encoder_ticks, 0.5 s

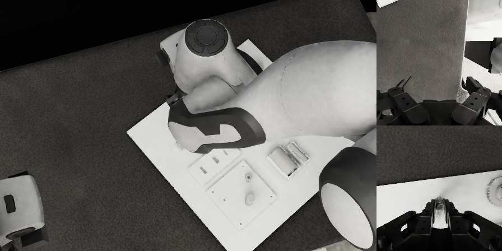R joints 5 28 9 -123 -12 159 -37, 583 -96 60, 15 3 -99, 27 -96 1, 14. L joints 0 -41 1 -154 -1 112 45, 322 256 310, -3 -2 -100, -100 -3 3, 85. Camera 163 41 1033, 34 -11 -93, -30 -95 0
2105,2363,2150,647,1916,3856,1625,14,2053,1584,2061,293,2041,3320,2556,85

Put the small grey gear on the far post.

2106,2372,2149,656,1920,3856,1624,0,2053,1584,2061,293,2041,3320,2556,85
